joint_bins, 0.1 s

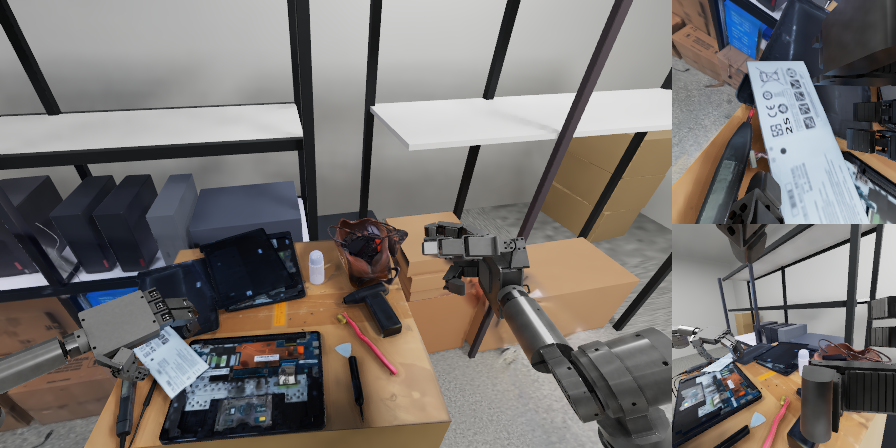R joints -87 95 -142 135 122 78 112, 502 -179 264, 30 95 1, -73 22 64, 124, tips -61 -28 152, -102 -168 146, -78 -190 142, -6 -90 64. L joints -79 -49 -100 97 -119 -49 -80, 455 371 40, 3 9 -100, 93 -37 -1, 88, tips -58 66 140, -77 162 130, -58 193 129, -11 105 33. Torso joints 257. Base. Camera 54 1 646, 81 -1 -58, -1 -100 0

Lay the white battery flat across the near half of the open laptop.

128 128 128 128 128 128 128 255 128 128 128 128 128 128 128 128 128 128 128 128 130 129 127 130 129 128 128 181 128 128 128 128 128 128 128 128 128 128 128 128 128 128 128 128
